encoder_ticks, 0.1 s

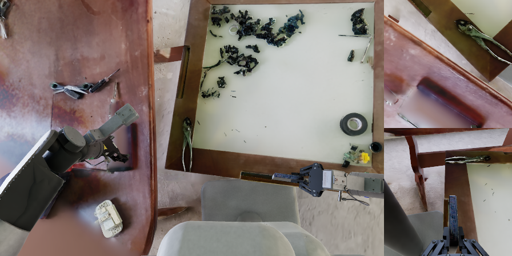R joints -68 58 28 -128 25 -5 51, 185 -150 149, 16 83 -54, 98 -19 0, 12. L joints -19 104 31 -126 -44 56 -40, 306 374 197, 16 2 -99, -80 -59 -14, 70. Camera 156 -24 977, 23 19 -95, -4 -98 -21
1278,2711,2367,588,2337,1995,2623,12,1837,3232,2398,616,1550,2687,1590,70

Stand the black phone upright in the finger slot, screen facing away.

1286,2717,2350,599,2331,1986,2614,0,1837,3232,2398,616,1550,2687,1590,70
